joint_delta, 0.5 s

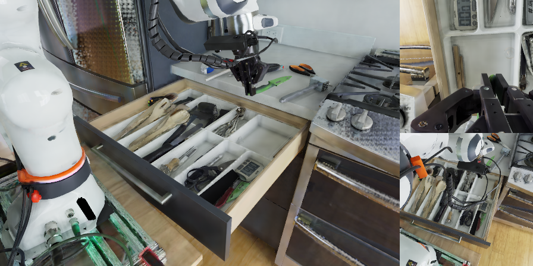R joints -1 4 -7 -130 -17 137 6, 530 -117 76, 3 -22 -97, 5 97 -22, 13. Camera -63 -514 412, 56 59 -57, 72 -70 -2

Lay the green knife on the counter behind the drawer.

R521599516647539427559487
